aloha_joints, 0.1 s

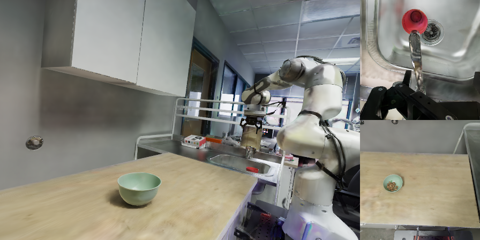R joints -85 20 27 -94 -14 121 26, 324 -615 226, 3 -17 -99, 98 20 0, 88. Camera 107 754 331, 52 -85 -5, -85 -52 12
[-1.479, 0.356, 0.474, -1.640, -0.252, 2.105, 0.447, 1.00]

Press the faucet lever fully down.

[-1.480, 0.357, 0.474, -1.645, -0.251, 2.112, 0.444, 1.00]
